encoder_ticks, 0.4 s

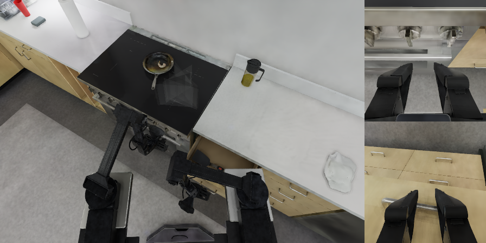R joints 78 70 31 -54 13 -16, 70 -132 59, 10 -34 -93, 51 82 -25, 24. L joints -29 59 36 2 -53 2, 356 101 148, 62 -37 -69, -51 -86 0, 31. Camera -134 -35 1269, 47 1 -88, 0 -100 -2
2939,2846,2404,1436,2194,1862,24,1714,2724,2457,2075,1439,2075,31

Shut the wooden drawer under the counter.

2707,2850,2435,1063,2240,2008,23,1714,2724,2457,2075,1439,2075,31
